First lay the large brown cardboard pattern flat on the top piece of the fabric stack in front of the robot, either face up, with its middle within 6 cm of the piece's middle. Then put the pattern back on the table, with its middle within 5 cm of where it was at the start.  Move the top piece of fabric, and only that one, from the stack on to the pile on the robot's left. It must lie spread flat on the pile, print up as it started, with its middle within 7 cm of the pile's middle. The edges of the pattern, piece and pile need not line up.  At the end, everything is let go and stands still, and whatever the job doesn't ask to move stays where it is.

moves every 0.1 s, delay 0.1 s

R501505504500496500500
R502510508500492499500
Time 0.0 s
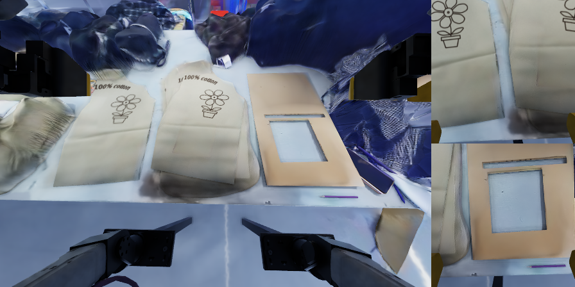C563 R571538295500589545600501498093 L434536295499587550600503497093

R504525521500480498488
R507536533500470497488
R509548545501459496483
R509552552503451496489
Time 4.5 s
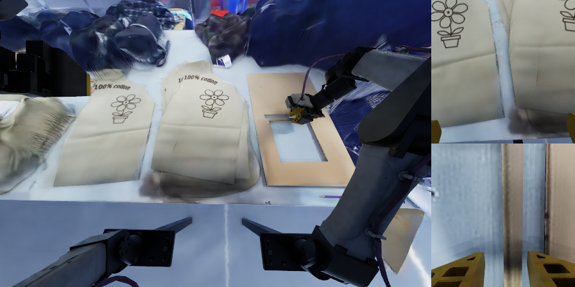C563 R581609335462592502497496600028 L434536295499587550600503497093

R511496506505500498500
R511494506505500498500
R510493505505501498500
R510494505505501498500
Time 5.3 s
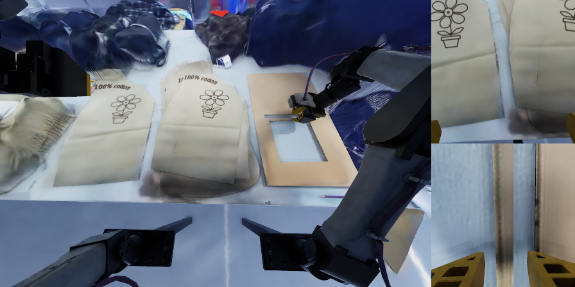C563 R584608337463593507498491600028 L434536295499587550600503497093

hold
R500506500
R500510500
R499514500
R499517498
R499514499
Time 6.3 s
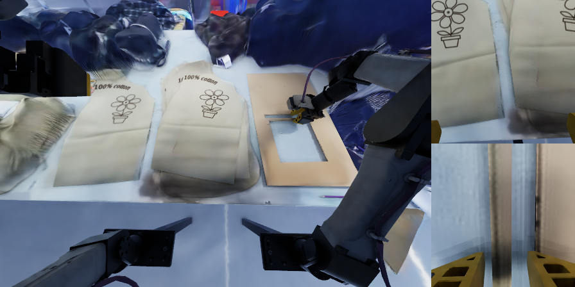C563 R584610338464593509498490599028 L434536295499587550600503497093

R498508497
R499508497
R499507498
R499506498
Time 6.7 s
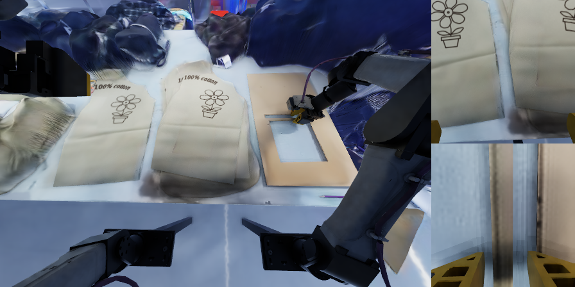C563 R584610337464593509498490599028 L434536295499587550600503497093

R499506498
R499506498
R499506498
R499506498
R499505498
R500504499
R500503499
hold
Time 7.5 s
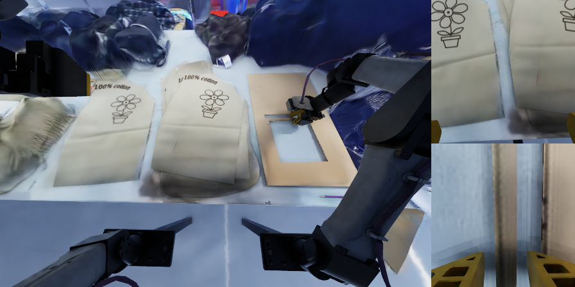C563 R584611337463593508498491600028 L434536295499587550600503497093

hold
R501501500499500500472
R501501500499500500472
R501500500500500500485
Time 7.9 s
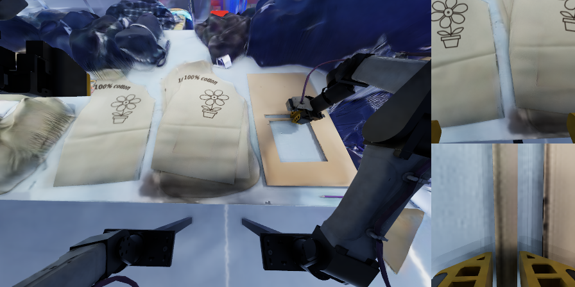C563 R584612337463593507498491600015 L434536295499587550600503497093

R500500500500500500485
R500500500500500500485
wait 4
R505498500500499498490
R510495500500498497490
R514493500500498495490
R517491499500497494490
R515491497499498495490
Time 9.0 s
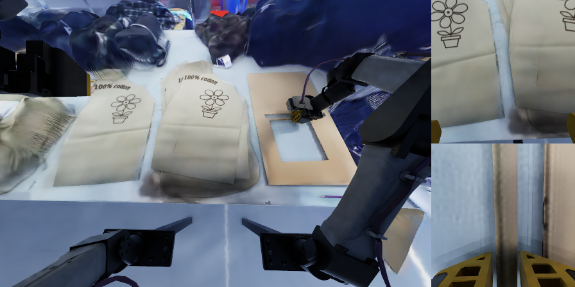C563 R585612338465593508496490599015 L434536295499587550600503497093

R511491495499499496490
R508486494498501499490
R506480493
R506466494498502503490
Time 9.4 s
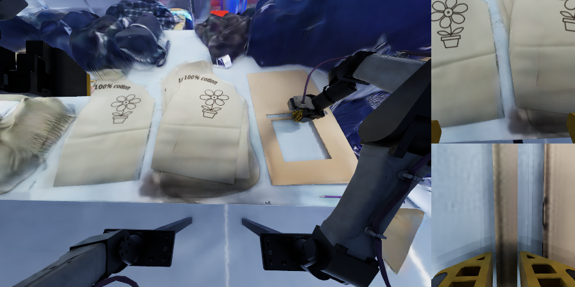C563 R587611338467594507494491599015 L434536295499587550600503497093

R505455495499502505490
R503455496500502506490
R499461492499502507490
R494474490498501508490
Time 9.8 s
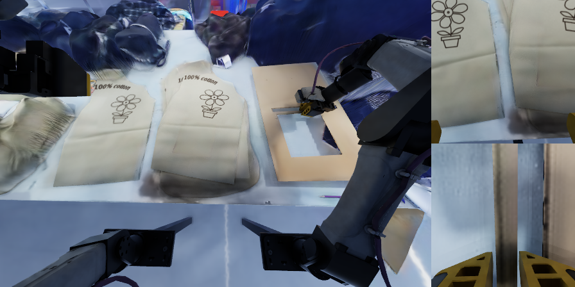C563 R590601339467594508496490599015 L434536295499587550600503497093

R492484491498501507490
R493488494499500506490
R495488497501500505490
R496487498502500505490
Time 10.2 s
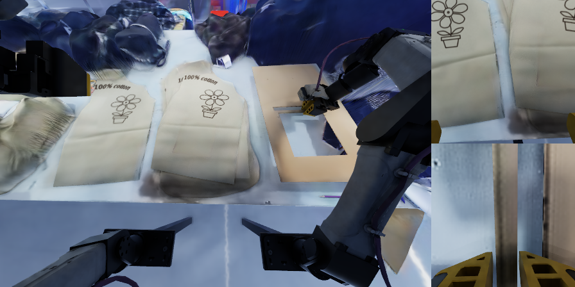C563 R589600337465593505497494600015 L434536295499587550600503497093

R496486499503500504490
R497486500503501503490
R499488501503501502490
R499489501
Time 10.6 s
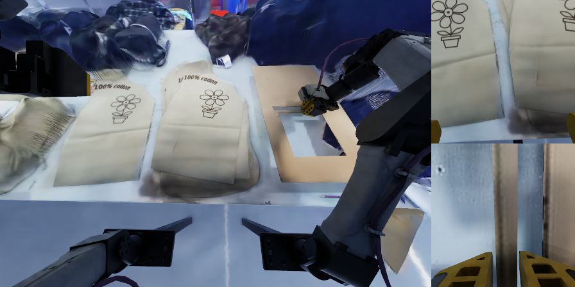C563 R588599337461592505497494600015 L434536295499587550600503497093

R500489501
R500490501
R501491501
R501491501
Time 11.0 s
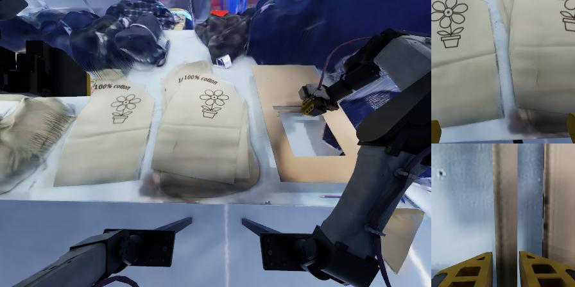C563 R588599337460591506498493600015 L434536295499587550600503497093

R501493500
R501496500
hold
R500504499
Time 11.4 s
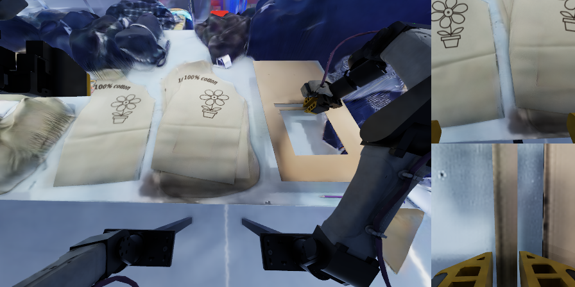C563 R588596337461592508498490600015 L434536295499587550600503497093

R500505499
R500504499
R500504499
R500504499
R500504500
R501503500
R501502501
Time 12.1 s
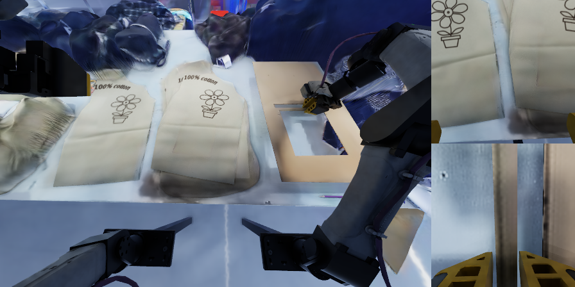C563 R588596337461592507498491600015 L434536295499587550600503497093

R501502501
R496502501
R491502502
R477500504
R465494508502502498490
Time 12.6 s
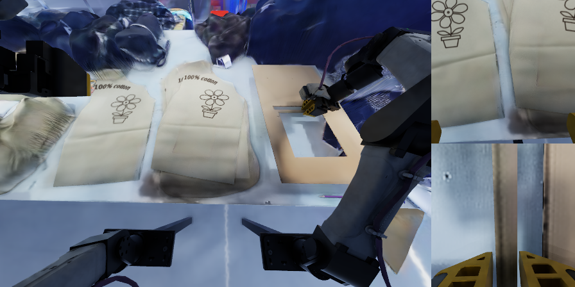C563 R587599335460591505498494600015 L434536295499587550600503497093

R446489513504503498490
R431487517505504497490
R424489520505505498490
R423491521505507498490
